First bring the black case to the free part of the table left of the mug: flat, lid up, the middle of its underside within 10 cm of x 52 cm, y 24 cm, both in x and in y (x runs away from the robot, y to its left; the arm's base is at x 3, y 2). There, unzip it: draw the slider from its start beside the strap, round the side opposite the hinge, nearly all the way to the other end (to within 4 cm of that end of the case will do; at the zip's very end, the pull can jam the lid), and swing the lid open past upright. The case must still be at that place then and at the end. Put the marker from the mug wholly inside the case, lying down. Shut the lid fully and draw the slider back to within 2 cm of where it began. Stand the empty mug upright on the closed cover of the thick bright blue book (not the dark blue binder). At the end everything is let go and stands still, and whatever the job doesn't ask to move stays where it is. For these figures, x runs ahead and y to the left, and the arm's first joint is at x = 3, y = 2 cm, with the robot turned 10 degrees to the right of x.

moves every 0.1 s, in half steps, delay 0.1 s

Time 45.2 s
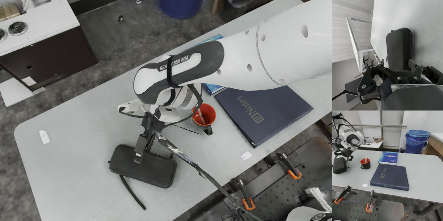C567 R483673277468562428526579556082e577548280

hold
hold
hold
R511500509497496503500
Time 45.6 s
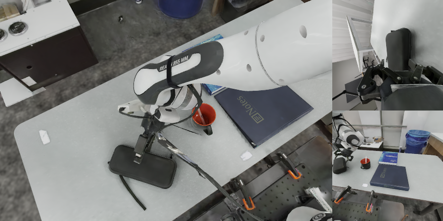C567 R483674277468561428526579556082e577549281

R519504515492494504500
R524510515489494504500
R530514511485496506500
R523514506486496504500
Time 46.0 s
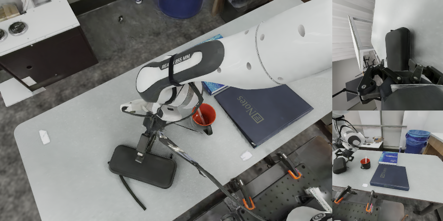C567 R484675277467559426523581554082e578550282

R516508500490496502500
R503500497493496499500
R492492494496496499500
R488488496
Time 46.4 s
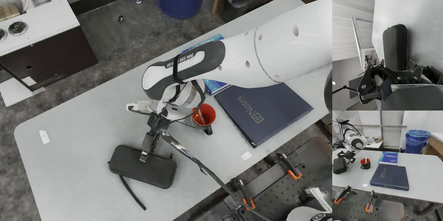C567 R486678278466555424522583551082e579554285

R487488497
R488490498
R488490498
R488492498498496496500
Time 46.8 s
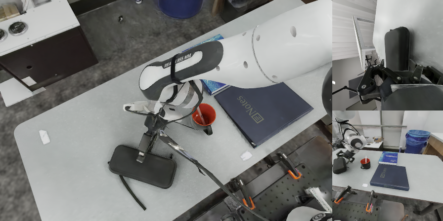C567 R484677277466555424520584551082e578555285

R487492497497498495500
R491492495497498495500
R493490492497498495500
R498490490497498495500
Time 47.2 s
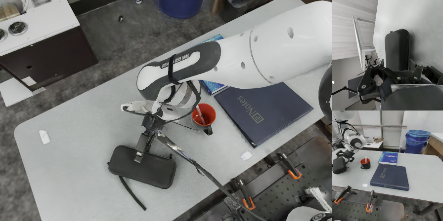C567 R482677277466555424519584551082e578555285

R496488489495498493500
R497488487496498492500
R497488487496498492500
R497488487498498493500
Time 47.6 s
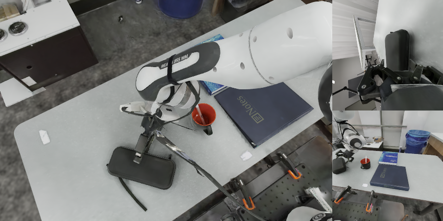C567 R481676276466554423519584551082e577555285

R499488489498500493500
R499488489498500493500
R499488489498500493500
R500488487498500493500
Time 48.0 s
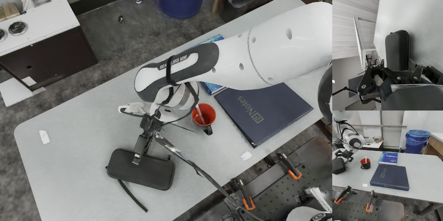C567 R481676275466554423518584551082e577555285

R500488487498500493500
R503488490498500493500
R505490491499500492500
R506490492499500492500
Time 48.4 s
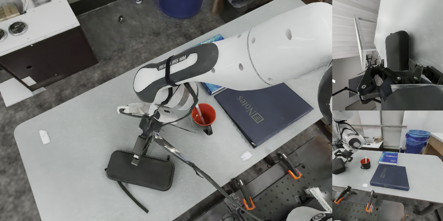C567 R480675275466554423518584551082e577555284

R506490492499500492500
R506490492499500492500
R506490492499500492500
R507492495
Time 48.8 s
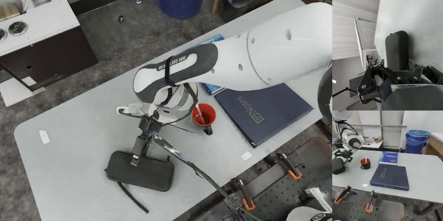C567 R480675274466554423520584550082e577555284

R510492498
R510494500
R512498502
R509502502
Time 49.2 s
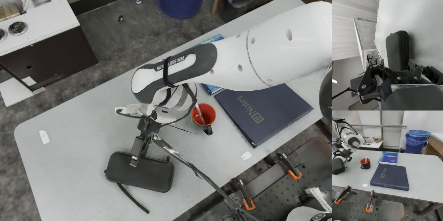C567 R480674273468554422521584550082e576554283

R506504502
R503504503
hold
hold
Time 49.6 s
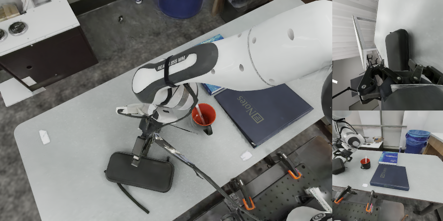C567 R481674273468555422522584550082e576553283

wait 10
R501500498
R505500497
R508500493
R513498490
R517498488
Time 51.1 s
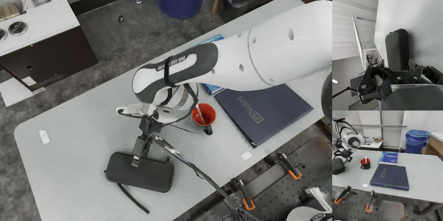C567 R481674273468554422522584550082e576553283

R519496490
R519494490
R520494488
R520494488
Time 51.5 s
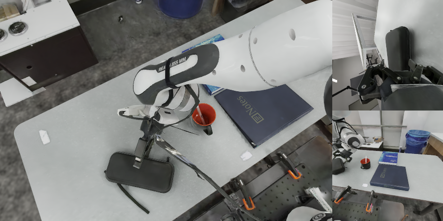C567 R483674272469554422521584550082e577552283

R520494488
R520494488
R519494487
R514496489
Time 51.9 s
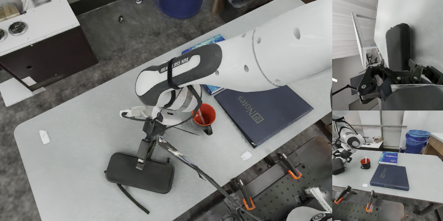C567 R485674271470555422521584550082e577551282

R509496492
R505496494
R504496495
R504496495
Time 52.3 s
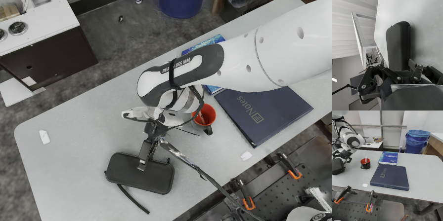C567 R486674270470555422521584550082e578550282

R502498494
R501496496
R501498496
hold
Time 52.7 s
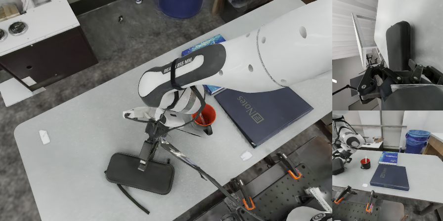C567 R486673270468555423522584550082e579549282

hold
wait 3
R493502512499496502500
R488504524499492502500
R473508530499482502500
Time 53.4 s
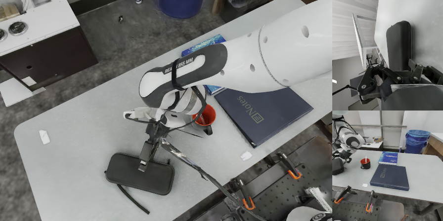C567 R486673270468555423521584550082e579549282

R462512534497474500500
R451522532496468499500
R445534530495466496500
R447540524495468493500
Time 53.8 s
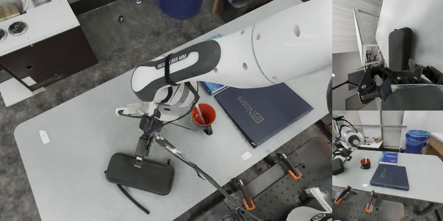C567 R482671273474554420512584553082e576553283

R453544523495470491500
R469540516496478489500
R484536513498486490500
R499530507498492490500
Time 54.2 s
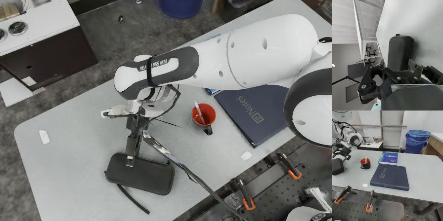C567 R475674273485553416505585553082e569564284

R510524503500496490500
R517520501500496490500
R521518496500496490500
R526516493500496490500
R530516491500496490500
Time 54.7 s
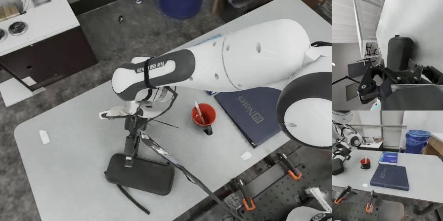C567 R474675272485552416504585552082e568566284

R534514489500496490500
R536512491502496491500
R536510491502498491500
R536510491503498493500
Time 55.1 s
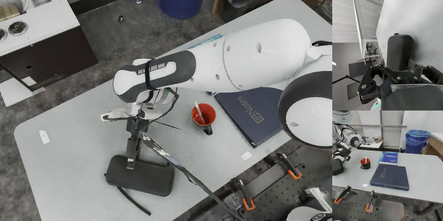C567 R476675271486552415505586551082e569565284

R536508491502498494500
R533508491502498494500
R532506490
R529506490
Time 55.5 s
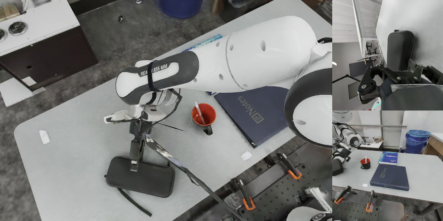C567 R480675269488552415507586551082e570563284

R529506490
R529504490
R527504489
R527502489
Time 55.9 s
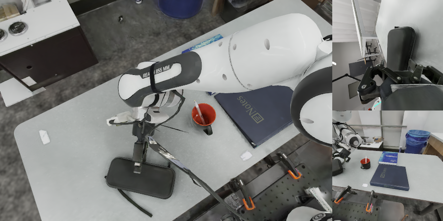C567 R483675268488552416507585552082e571560283

R524502489
R524500489
R524500489
R524500489
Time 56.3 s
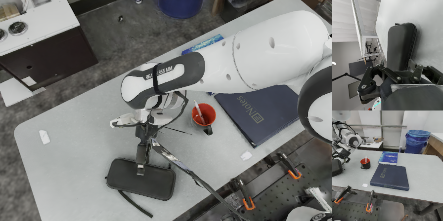C567 R485675266489552416507585552082e572558283

R524502489
R523502488
R523500488
R523500488
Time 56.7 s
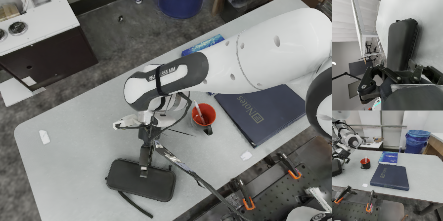C567 R488675265489552416507585552082e573556283

R523500488
R523500488
R523500488
R522500489
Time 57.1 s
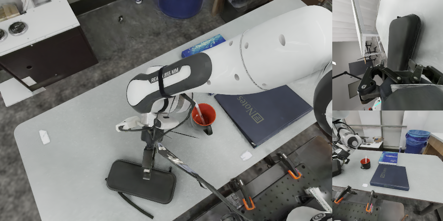C567 R490674263489552416507585552082e574554282

R522498489
R519498490
R519496490
R516494490
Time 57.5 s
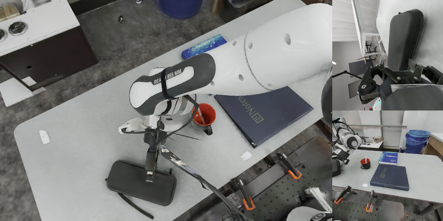C567 R493674261489552416507585552082e575552282

R514494489
R513492490
R511494493
R508496496
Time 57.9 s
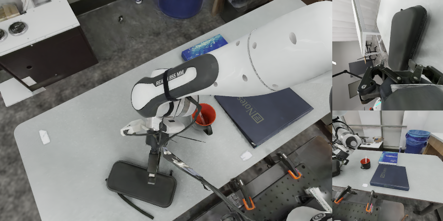C567 R494673259489552416507585552082e576550281

R506498499
hold
hold
hold
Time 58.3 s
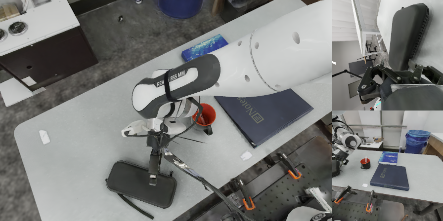C567 R495672259489552416508585552082e576549280

R499500504
R497500503
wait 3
R511482524507492503495
R523462547513486506495
R533460555527468511486
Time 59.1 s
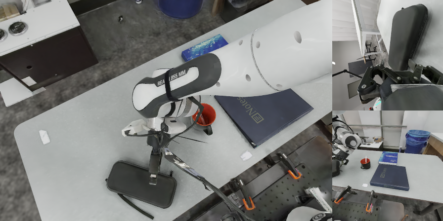C567 R495671261489554417505584554077e577547279

R539464550539454516490
R542472537544444523482
R539480524545440524490
R540492520546440529481
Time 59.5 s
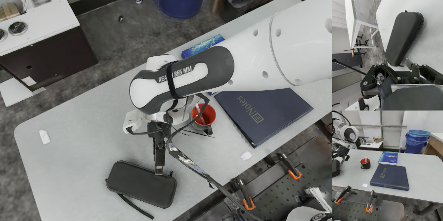C567 R499666269499569427482571568057e579540275

R540498520543440532489
R545500521539440537480
R548500523536440542489
R548498523532440544483
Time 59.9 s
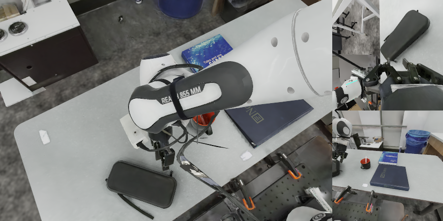C567 R502666271502581441453553571042e581534268

R549498525527440545490
R551502523522440549493
R548506521518440551500
R541514513512442551500
